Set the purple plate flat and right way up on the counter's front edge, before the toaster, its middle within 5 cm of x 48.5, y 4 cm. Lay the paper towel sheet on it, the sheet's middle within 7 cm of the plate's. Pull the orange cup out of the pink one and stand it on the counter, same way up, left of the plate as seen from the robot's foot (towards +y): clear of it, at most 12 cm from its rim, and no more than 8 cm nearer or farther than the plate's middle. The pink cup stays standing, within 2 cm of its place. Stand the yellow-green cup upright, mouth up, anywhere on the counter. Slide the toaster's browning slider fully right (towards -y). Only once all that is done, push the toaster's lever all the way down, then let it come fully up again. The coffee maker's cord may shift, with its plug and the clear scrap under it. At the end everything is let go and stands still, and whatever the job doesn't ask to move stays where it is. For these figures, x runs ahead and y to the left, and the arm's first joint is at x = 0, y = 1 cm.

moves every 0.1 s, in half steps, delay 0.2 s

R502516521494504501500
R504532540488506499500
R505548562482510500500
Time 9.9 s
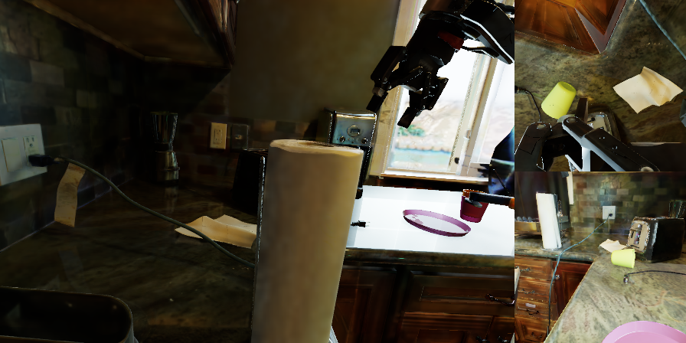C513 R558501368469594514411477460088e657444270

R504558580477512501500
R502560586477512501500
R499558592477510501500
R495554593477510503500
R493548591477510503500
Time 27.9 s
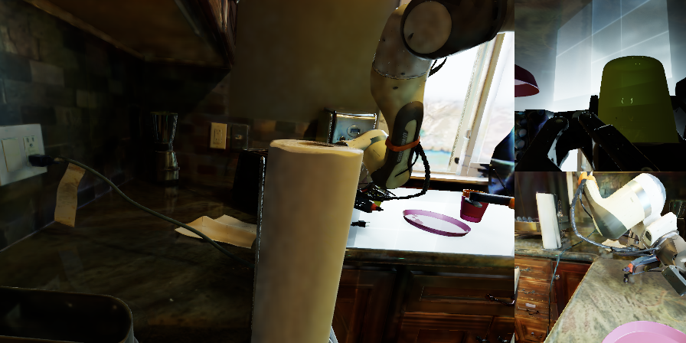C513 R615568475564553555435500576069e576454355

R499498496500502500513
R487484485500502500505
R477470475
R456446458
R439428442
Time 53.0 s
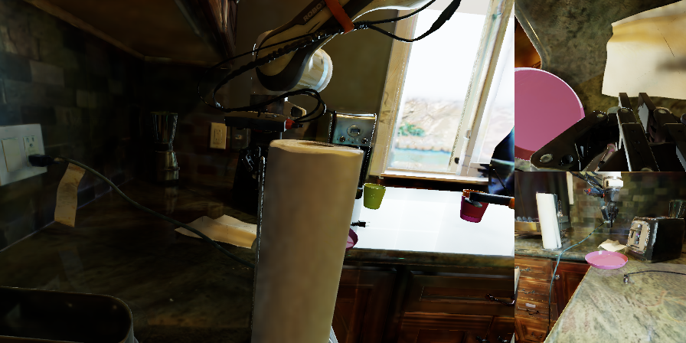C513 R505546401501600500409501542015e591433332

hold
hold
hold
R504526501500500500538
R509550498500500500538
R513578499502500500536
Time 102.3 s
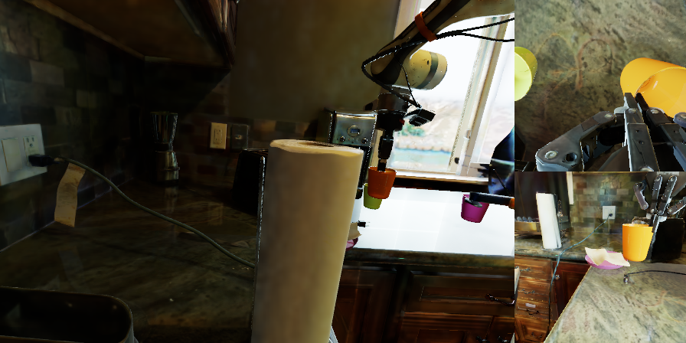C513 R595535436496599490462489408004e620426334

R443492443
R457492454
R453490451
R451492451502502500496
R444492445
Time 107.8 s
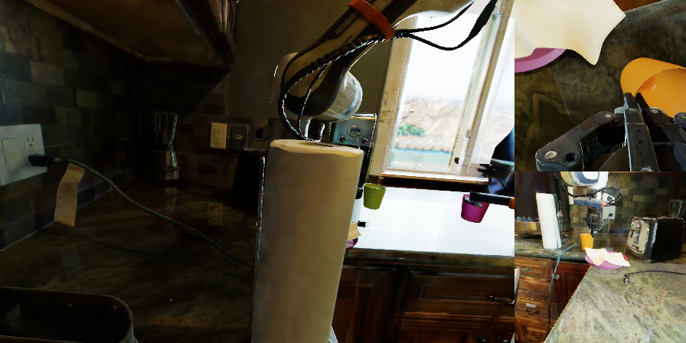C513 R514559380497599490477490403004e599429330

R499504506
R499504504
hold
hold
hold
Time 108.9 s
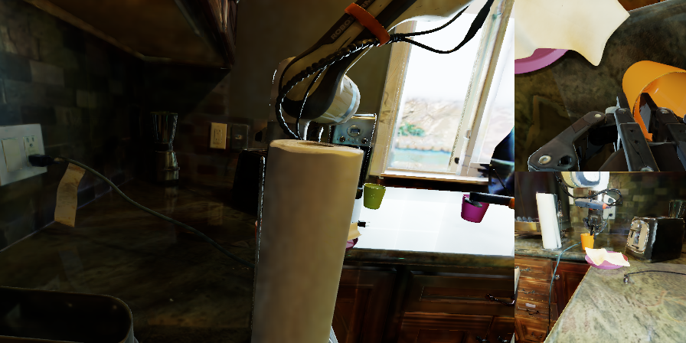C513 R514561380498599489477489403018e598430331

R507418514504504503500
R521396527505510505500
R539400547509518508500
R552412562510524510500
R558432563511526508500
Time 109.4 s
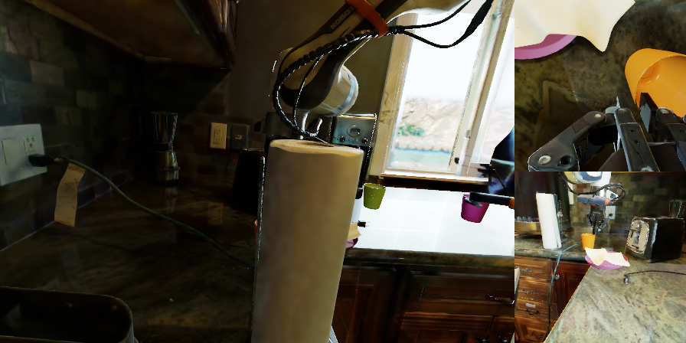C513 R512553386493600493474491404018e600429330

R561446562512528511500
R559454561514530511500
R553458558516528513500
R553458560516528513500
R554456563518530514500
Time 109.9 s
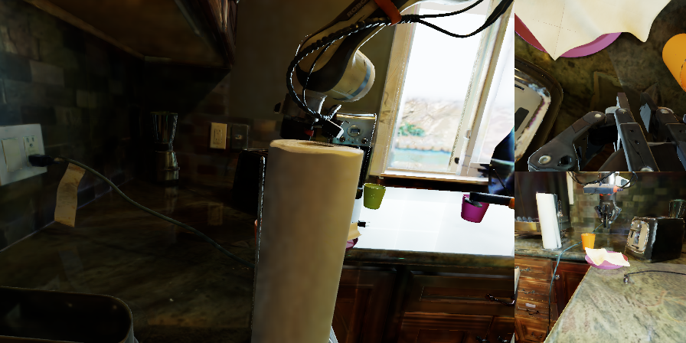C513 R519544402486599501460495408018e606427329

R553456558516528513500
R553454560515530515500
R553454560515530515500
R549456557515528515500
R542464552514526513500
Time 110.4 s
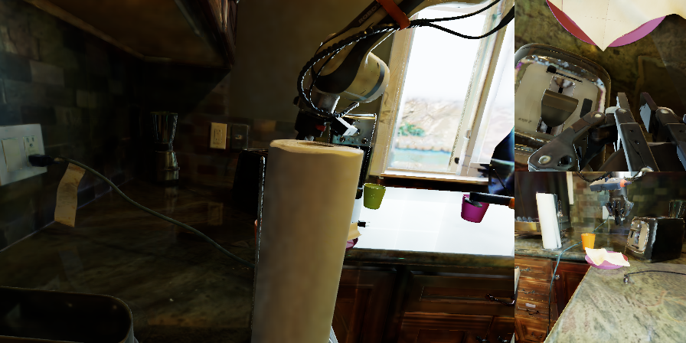C513 R527539418478597513446499416018e610426329

R532474543512522513500
R523480536508518510500
R517486528506516509500
R509490514505512507500
R502498509503508505500
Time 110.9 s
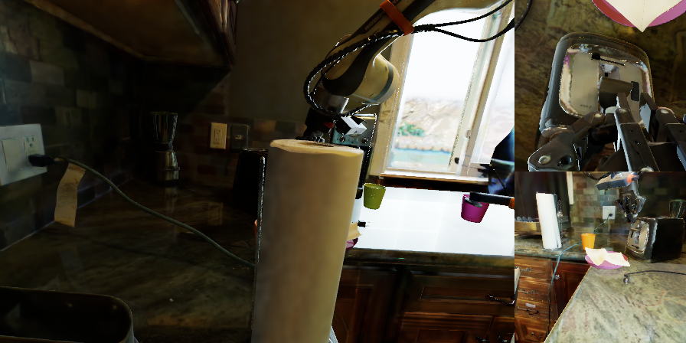C513 R532536429474594523436501423018e611426330

R497502505501506504500
R493504505501506504500
R492504507501506504500
R490504508
R490502510
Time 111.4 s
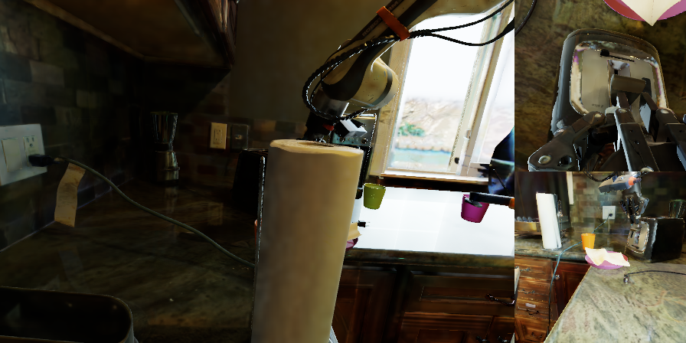C513 R532538432474593525434501425018e610426331

R487500512
R490494508
R491490504
R493488503
R494486501
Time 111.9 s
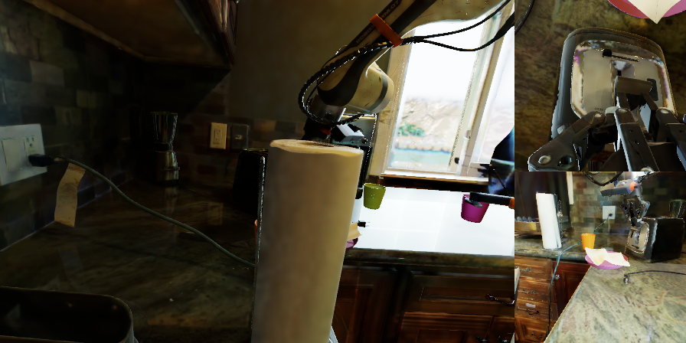C513 R531540433474593525433501426018e608427333

R496486499
R496486499
R496488497
R496488497
R496488497
R496488497
R497496495502500502482
R497504495502500500482
R498520491500500500484
R501536488500500500494
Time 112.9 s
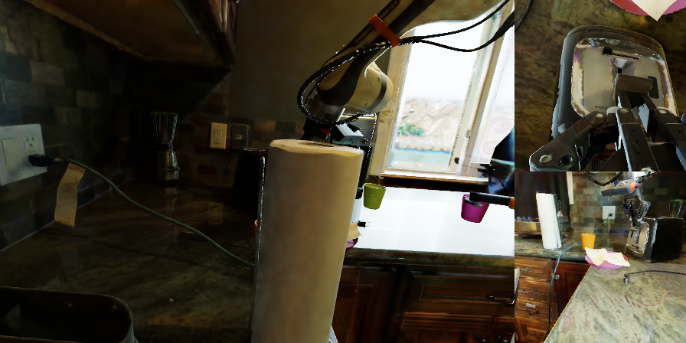C513 R531539434473593525432500426006e608427333

R505556487
R511572488
R515582487
R519584488
R519570490
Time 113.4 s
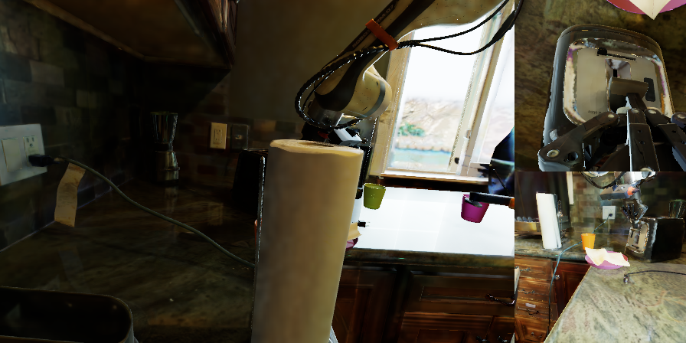C513 R529544433471592526432500427000e606428334

R519570488497498495500
R519568486497498493500
R519562486497498493500
R522562484497498493500
R522560484497498495500
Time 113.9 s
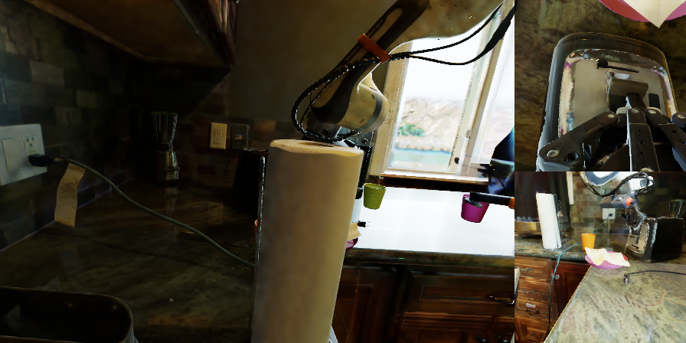C513 R529550433471592527432500427000e604429337

R522558484497496495500
R522558482495496493500
R522558482495498493500
R522556482495498493500
R522552484497498493500
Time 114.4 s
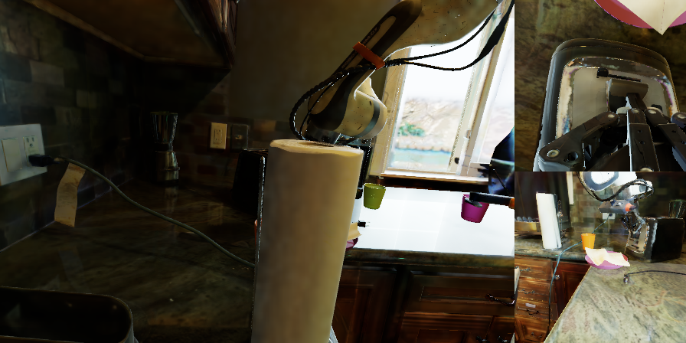C513 R530553433471592527432500427000e602430338

R522546484497498493500
R522542484497498495500
R522540484497498495500
R522538484495498495500
R522538484495498493500
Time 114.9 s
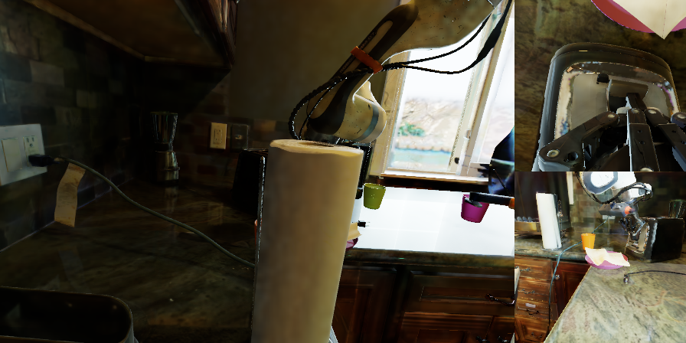C513 R530555433471592527432500427000e601431339

R517534487497498493500
R512524492
R507512497
R504508499
R504508499
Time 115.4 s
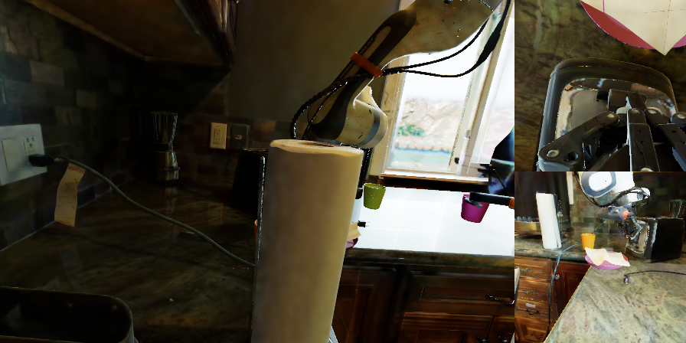C513 R532559431472593526432500426000e601431340

R504492501
R502476502
R499450506
R496426507
R494402509
R490386508
R496372501
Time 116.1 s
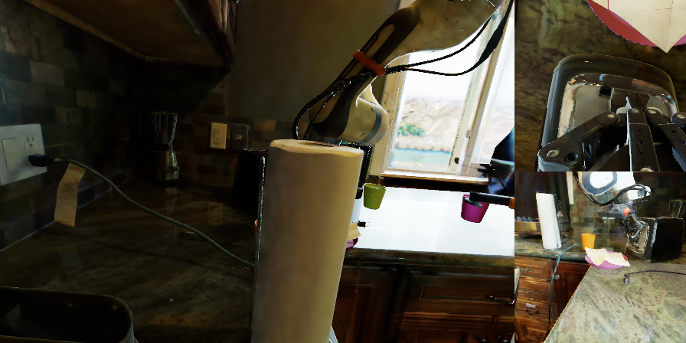C513 R532555432473593526433502426000e603430338

R502366490
R505396487
R505428487
R504458489
R504476493
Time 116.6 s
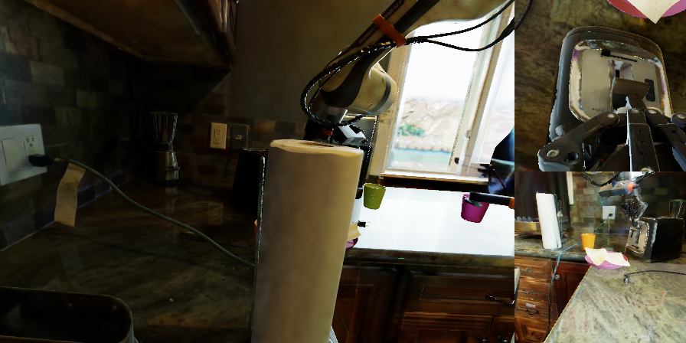C513 R532538432472592526434501425000e610427331

R501480494
R500484498
R498486500
R498492502
R497496504
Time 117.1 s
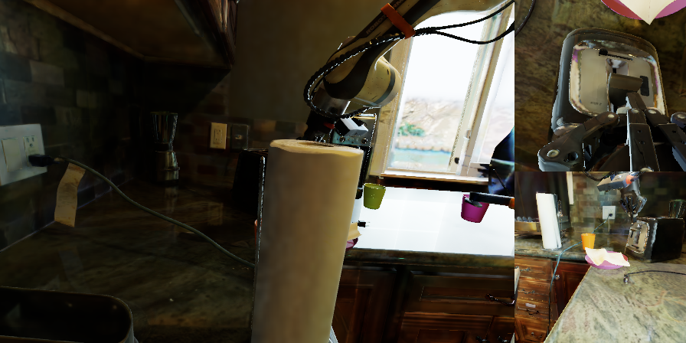C513 R532535431473593526433501426000e612426329

hold
hold
hold
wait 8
R511484486500500500540
R522464472500500500540
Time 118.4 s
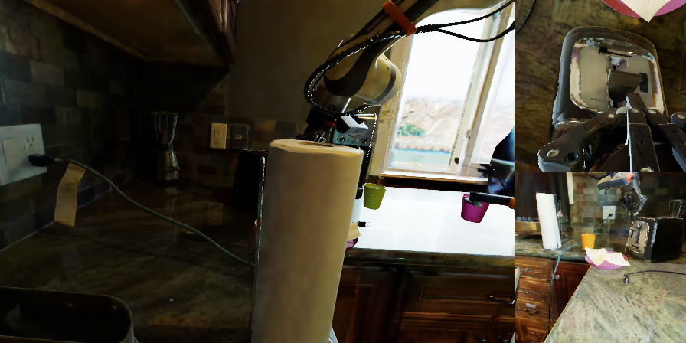C513 R532534431473593526432501426000e613425328

R542432447500500502540
R559404424500500502540
R558418430500500502540
R549446441502502502540
R537478459502502502540
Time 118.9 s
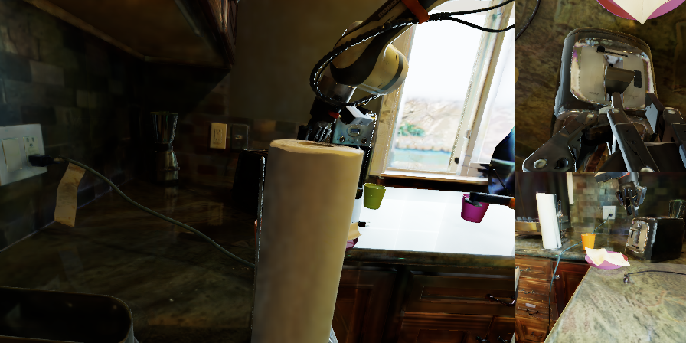C513 R535525426474593525433501426037e617424324

R526500473500502500540
R520508482500502500534
R517506485500502500525
R513500488502500500516
R508494491502500500508
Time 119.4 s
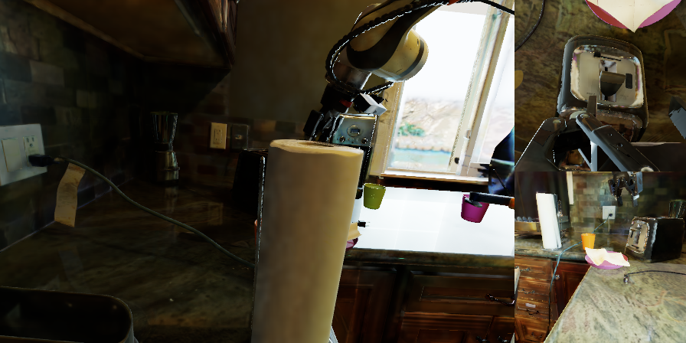C513 R539523422473593524433500426080e624423318

R503492495
R500494498
hold
hold
R497502504
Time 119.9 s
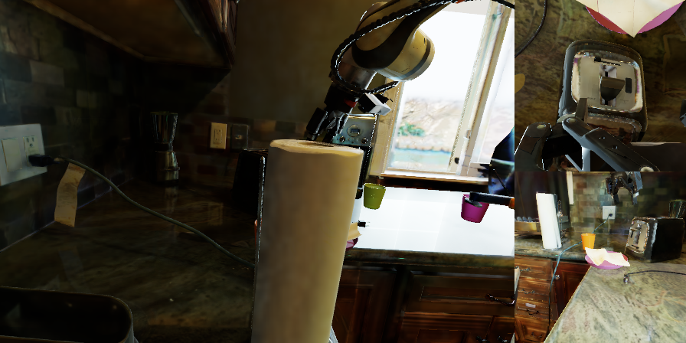C513 R540522421473593525433501426088e625423316

R497502504
R497502504
R497502505
R497502505
R497502505
R497502505
R497502504
R497502504
R497502504
R497502504
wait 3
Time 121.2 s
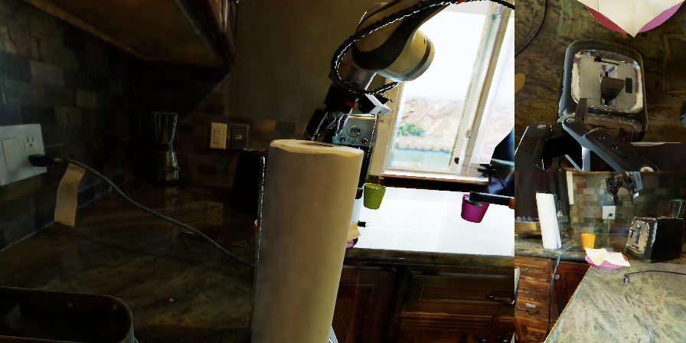C513 R540522421473593525433501426088e625423316

hold
hold
hold
hold
hold
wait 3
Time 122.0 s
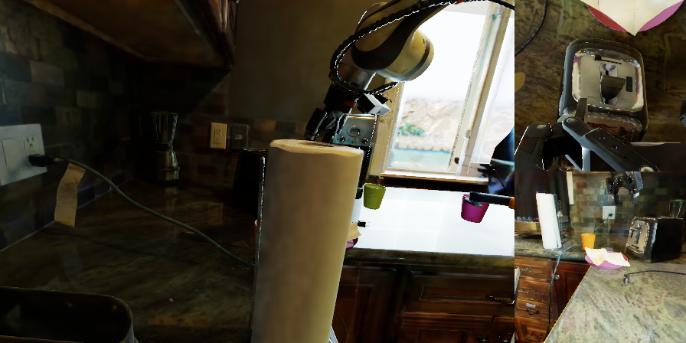C513 R540522421473593526433501426088e625423316

hold
hold
hold
hold
hold
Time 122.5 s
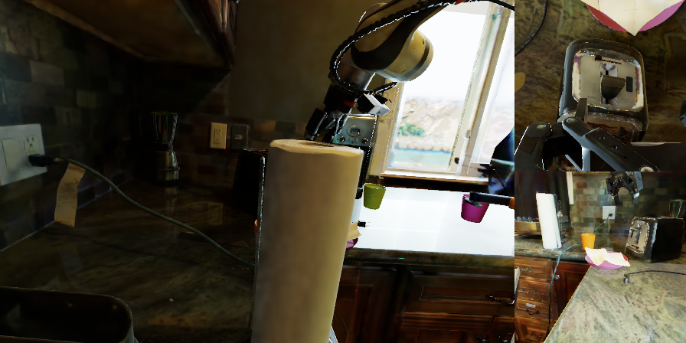C513 R540522421473593525433501426088e624423317

done
